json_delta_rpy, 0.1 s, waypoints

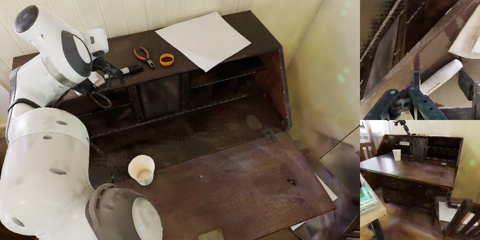R 740 386 260, 45 -19 -87, 39 92 0, 56. Camera 197 69 837, 55 9 -83, 15 -99 0

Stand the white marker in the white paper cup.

{"arm": {"position": {"x": 3.2, "y": 2.2, "z": 0.6}, "rotation": {"roll": 0.2, "pitch": -0.3, "yaw": 0.1}}}
